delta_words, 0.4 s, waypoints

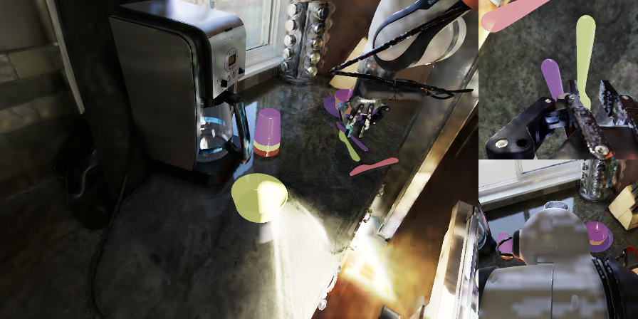R 343 376 633, 0 100 0, -100 0 3, 29. Camera 430, 1 61 79, 100 -2 0

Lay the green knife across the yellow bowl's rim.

R down 39 away 1 tipaway 0 open 1
